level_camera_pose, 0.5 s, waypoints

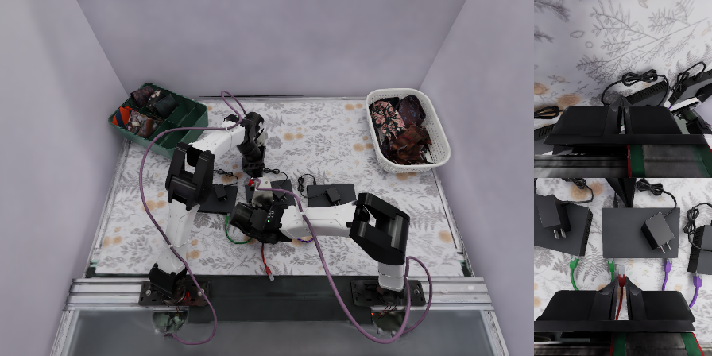R -34 904 402, -11 70 70, 99 0 15, 12. L -40 933 565, 31 95 -3, 94 -31 -11, 0. Camera 950, -2 85 52, 100 2 0
R491726350489570570599500515012 L490733391531595497594469489000

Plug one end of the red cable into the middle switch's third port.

R492730353489571569599500516000 L490733391532595497594468489000
